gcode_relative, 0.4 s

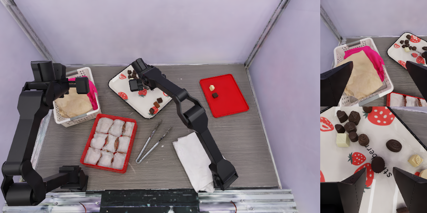R 489 14 59, 48 9 -87, 18 -98 1, 43. L 353 309 284, 76 2 -65, 0 -100 -3, 86. Camera -115 -48 920, 48 0 -88, -1 -100 0

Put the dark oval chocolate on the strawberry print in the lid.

T1 G91 G1 X4.8 Y0.8 Z-13.2 A0.0 B0.0 C0.0 S43.1
T2 G91 G1 X0.0 Y0.0 Z0.0 A0.0 B0.0 C0.0 S86.0
